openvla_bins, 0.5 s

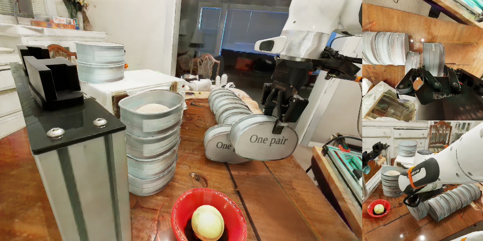R 237 11 461, -10 90 43, 6 44 -90, 56. Camera 363, 10 -89 -44

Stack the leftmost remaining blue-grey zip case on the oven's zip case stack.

85 58 113 138 89 137 47
